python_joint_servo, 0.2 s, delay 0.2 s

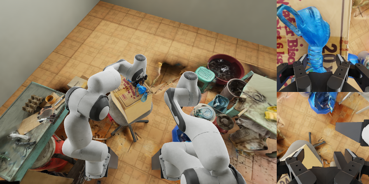R joints 0 -40 1 -154 0 111 45, 322 -276 428, -4 -1 -100, -100 -3 4, 85. L joints -8 18 -22 -111 9 128 -114, 536 -17 321, 0 0 -100, 57 -83 0, 62. Camera -116 -4 1388, 48 -1 -88, 3 -100 2
right.servo_j([0.005, -0.704, 0.011, -2.687, -0.006, 1.944, 0.778])
right.gripper.move(0.085)
left.servo_j([-0.143, 0.321, -0.388, -1.935, 0.148, 2.228, -1.990])
left.gripper.move(0.062)

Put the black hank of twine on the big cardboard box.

left.servo_j([-0.133, 0.262, -0.399, -1.903, 0.118, 2.136, -1.970])
